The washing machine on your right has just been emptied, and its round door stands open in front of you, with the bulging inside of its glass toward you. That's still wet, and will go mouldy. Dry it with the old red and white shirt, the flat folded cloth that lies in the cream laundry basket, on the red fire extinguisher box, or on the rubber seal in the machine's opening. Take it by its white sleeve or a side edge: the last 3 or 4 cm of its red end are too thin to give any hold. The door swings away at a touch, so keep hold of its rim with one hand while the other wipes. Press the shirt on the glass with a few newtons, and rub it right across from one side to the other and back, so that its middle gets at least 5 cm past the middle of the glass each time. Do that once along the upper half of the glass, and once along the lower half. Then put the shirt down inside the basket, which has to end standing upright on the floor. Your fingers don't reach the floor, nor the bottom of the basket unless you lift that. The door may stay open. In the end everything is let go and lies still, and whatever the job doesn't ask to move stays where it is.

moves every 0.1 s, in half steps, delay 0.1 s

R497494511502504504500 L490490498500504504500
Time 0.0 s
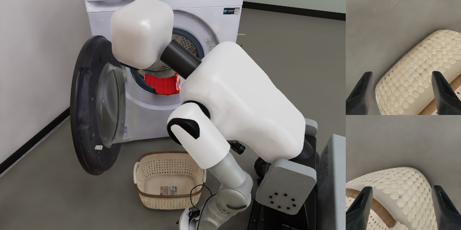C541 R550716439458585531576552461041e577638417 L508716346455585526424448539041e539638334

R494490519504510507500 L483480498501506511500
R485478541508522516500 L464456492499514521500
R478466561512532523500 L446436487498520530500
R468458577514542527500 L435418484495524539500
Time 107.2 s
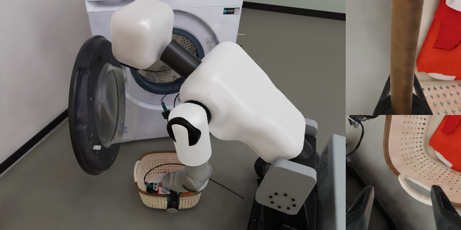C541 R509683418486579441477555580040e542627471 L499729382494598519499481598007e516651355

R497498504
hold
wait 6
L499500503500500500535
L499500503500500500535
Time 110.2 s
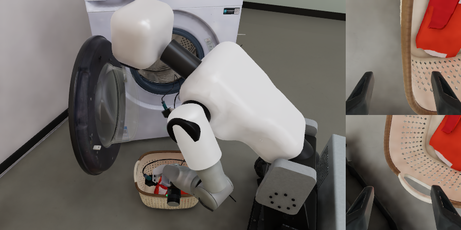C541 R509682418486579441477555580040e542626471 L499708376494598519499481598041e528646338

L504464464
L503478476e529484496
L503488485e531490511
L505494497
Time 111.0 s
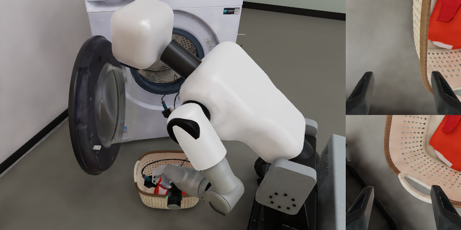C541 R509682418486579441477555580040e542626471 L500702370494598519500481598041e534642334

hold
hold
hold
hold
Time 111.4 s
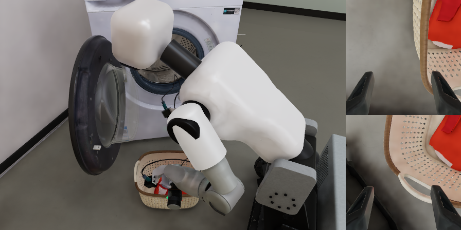C541 R509682418486579441477555580040e542626471 L500701370494598519500481598041e534642334

hold
hold
hold
hold
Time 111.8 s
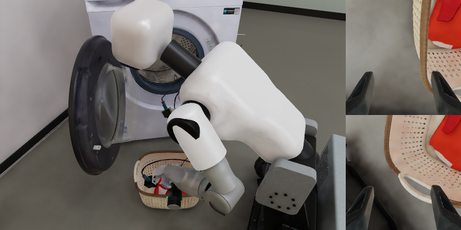C541 R509682418486579441477555580040e542626471 L500701370494598519500481598041e534642334

hold
hold
hold
hold
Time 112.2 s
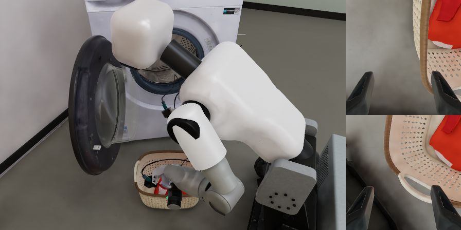C541 R509682418486579441477555580040e542626471 L500701370494598519500481598041e534642334

done
